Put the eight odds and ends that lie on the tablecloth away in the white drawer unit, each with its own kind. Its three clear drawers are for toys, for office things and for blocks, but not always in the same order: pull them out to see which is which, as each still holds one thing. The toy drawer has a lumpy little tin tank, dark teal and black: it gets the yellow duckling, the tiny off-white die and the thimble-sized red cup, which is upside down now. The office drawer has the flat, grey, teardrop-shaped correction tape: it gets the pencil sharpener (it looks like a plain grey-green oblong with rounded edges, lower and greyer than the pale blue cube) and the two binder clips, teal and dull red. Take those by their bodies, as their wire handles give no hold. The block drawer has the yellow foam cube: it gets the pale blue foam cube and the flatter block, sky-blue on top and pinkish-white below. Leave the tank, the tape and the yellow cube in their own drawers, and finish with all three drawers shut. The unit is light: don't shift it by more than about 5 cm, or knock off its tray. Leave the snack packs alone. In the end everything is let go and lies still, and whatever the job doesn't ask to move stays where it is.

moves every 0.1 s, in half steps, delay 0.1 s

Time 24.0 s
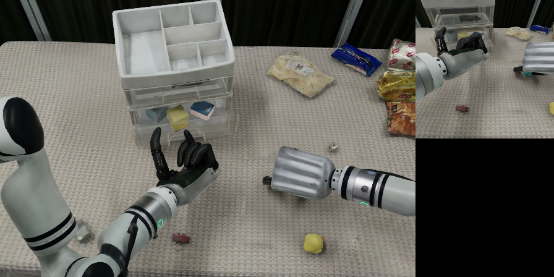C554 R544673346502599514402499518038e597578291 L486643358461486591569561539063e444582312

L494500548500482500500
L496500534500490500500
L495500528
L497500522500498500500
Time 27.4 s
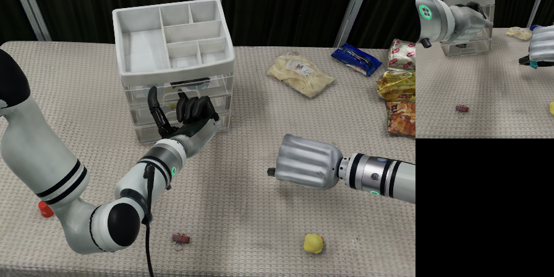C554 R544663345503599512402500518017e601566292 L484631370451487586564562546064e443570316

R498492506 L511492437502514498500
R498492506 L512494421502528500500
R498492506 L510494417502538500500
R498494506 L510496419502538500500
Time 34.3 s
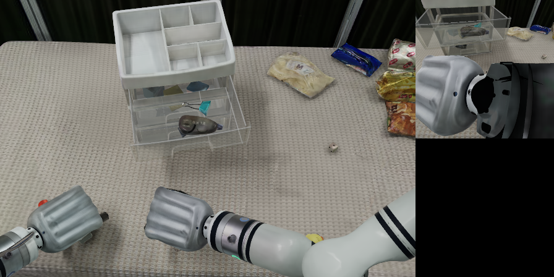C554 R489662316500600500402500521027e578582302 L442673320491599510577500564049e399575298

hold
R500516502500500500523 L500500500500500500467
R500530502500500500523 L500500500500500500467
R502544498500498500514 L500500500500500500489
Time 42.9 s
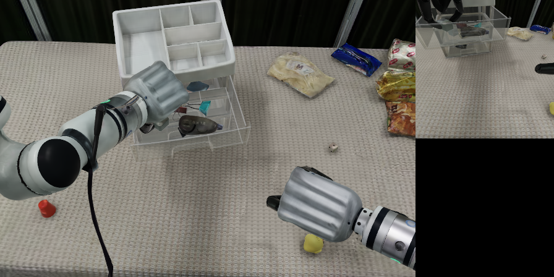C554 R544650318501597522404495527041e612561278 L479638359488598513564498577024e430543315

R548548462484506495500 L500506502
R533532474490504496500 L498504500
R513514487
R508506498
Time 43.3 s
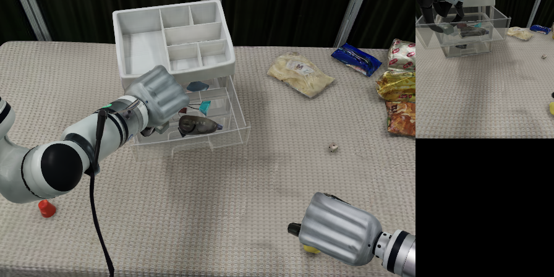C554 R551657312504599513405499530041e613562276 L479639359488598513564498576024e430544316

hold
hold
hold
L498500500500500500522
L500500500500500500522
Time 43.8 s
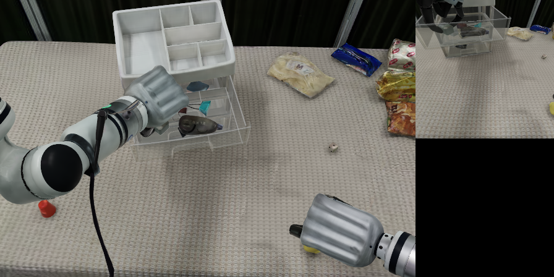C554 R551657312504599513405499530041e614562276 L479639359488598513564498577026e430545316

L500500500500500500512
L500500500500500500505
hold
hold
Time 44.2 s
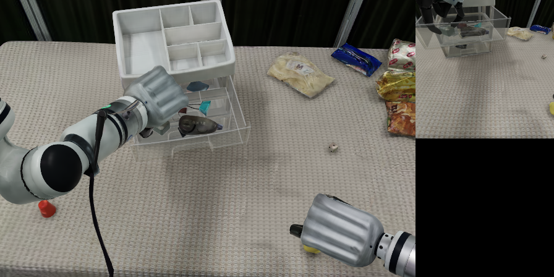C554 R551657312504599513405500530041e614562276 L479639359488598513564498577035e430544315

hold
L500486500
L500472498
L504452496506506504500
L506444494510512508500
L508450498523522513500
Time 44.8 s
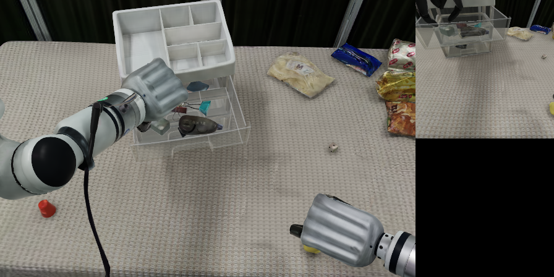C554 R551657312504599513405500530041e614562276 L479631358486598517567497574035e429540314

L510460504531530519500
L508478502533536520500
L506486506537538522500
L506490498537538526500
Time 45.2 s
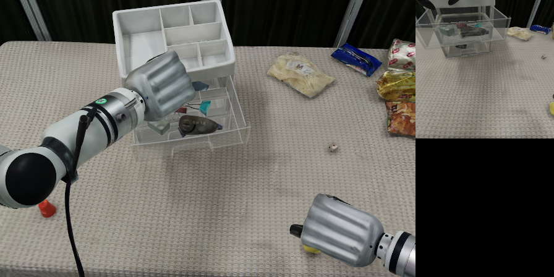C554 R551657312504599513405500530041e614562276 L481625359479587545584492554035e429540314

L510488492537536526500
L513486477537534526500
L510486465537532530500
L514486453537532530500
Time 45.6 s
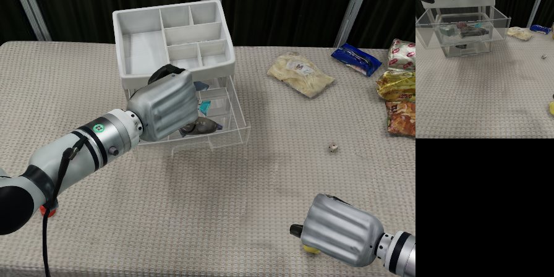C554 R551657312504599513405500530041e614562276 L483621356477565572596500530035e430546316

L516484447537532530500
L516490447536530532500
L514496449536526534500e536540506
L514508455536524536500e542548506
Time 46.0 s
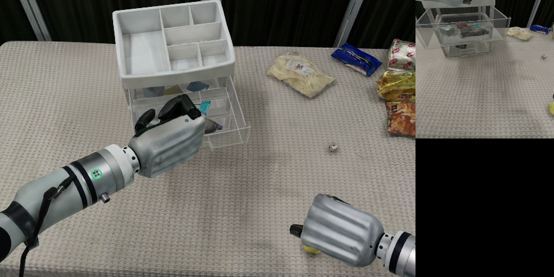C554 R551657312504599513405500530041e614562276 L486618346482536592598519511035e435554317

L512520459534522538500
L510530465536518540500
L509534470536516542500
L507534472532514539500
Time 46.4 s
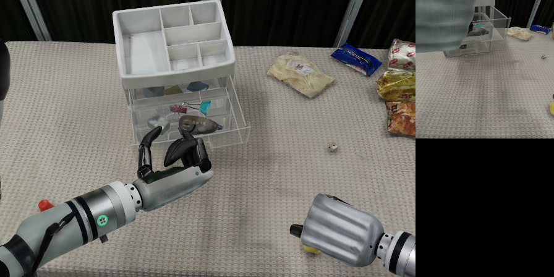C554 R551657312504599513405500530041e614562276 L488623339490505599589545507035e443564317

L507530476530512535500
L505522482521510525500
L503516488513506517500
L502506494506502508500
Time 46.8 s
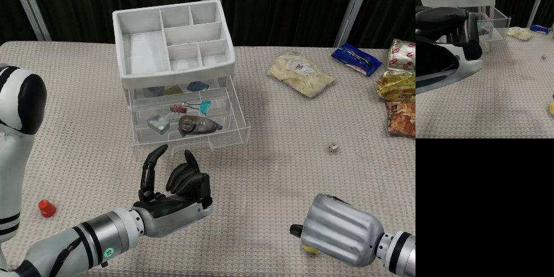C554 R551657312504599513405500530041e614562276 L489627335498487599579560510035e448572316

L502502498
hold
hold
hold
R500516500500500500515 L498500508500498500531
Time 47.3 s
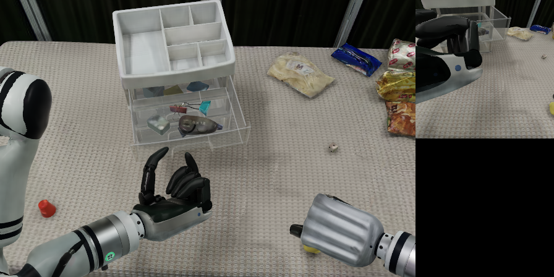C554 R551657312504599513405500530041e613563276 L489628335498487599579561510035e448573315

R500534500500500500515 L499500514500494500531
R500554498500500500510 L497500524500488500518
R498562500500500500505 L495500532500482500506
R498546500 L494500544500478500500
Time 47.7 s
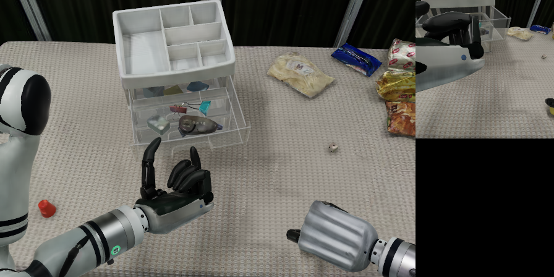C554 R551667312504599513405500530052e612569276 L488628340490487599578561516063e449571316

R498524500 L494500550500476500500
R498510500 L493500562500470500500
L491500570500466500500
L491498574500464500500
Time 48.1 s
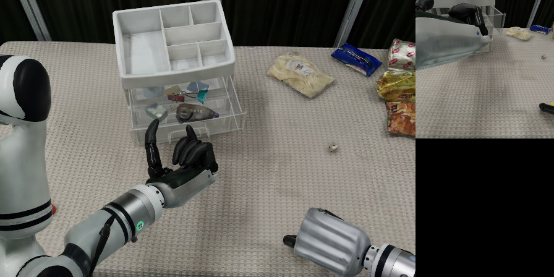C554 R551670312504599513405500530052e611574275 L487628352470487594573561532063e450568316

L491498574500466500500
L493500562500474500500
L492500548500482500500
L494500536500490500500
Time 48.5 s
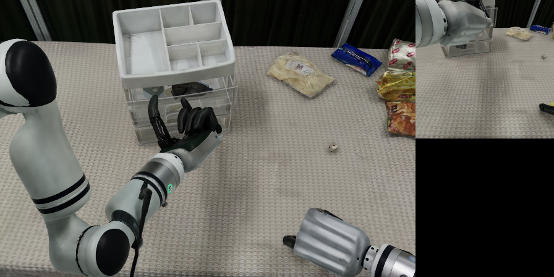C554 R551670312504599513405500530052e611574275 L485628365453487587565561545063e451565317

L495500530500494500500
L497500522
L499500516
L498500508
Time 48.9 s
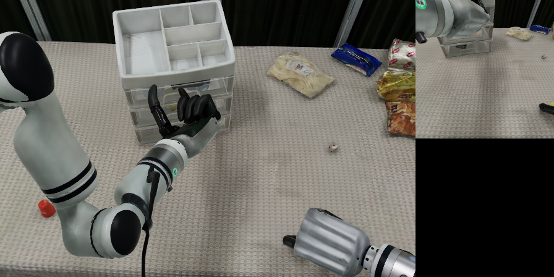C554 R551670312504599513405500530052e611574275 L484628369450487586564561547063e451564317

hold
L502500490
L503500476500502500500
L506520466496502498500
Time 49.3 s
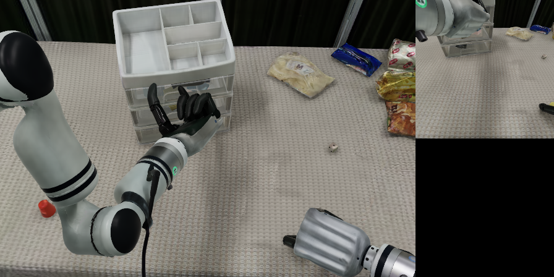C554 R551670312504599513405500530052e611574275 L484628368450487586564561547063e451565317

L506538466492502494500
L501566478484494491500
L500582494481488489500
L500590498479486487500
